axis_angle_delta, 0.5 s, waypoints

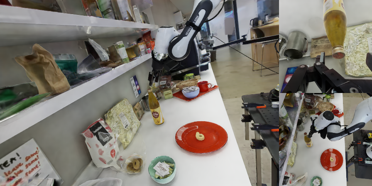R 683 -48 311, 51 -12 -86, 22 98 0, 72. Camera 346 746 537, 48 -83 -29, -87 -40 -31

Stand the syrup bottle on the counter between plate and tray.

position: 5.0 -1.5 -8.2; rotation: -0.28 0.93 -0.22 0.2; gripper: 7.2
